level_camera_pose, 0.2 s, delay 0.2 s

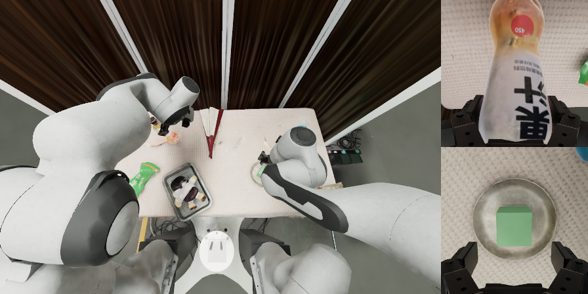R 232 729 199, 1 100 0, 82 -1 -57, 70. L -282 698 391, -57 82 -4, 3 -3 -100, 60. Camera 861, 1 92 38, 100 -1 0
R558682300501600500582499443070 L430674348443582496503497400060

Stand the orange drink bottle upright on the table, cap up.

L428676352424564497504500400020
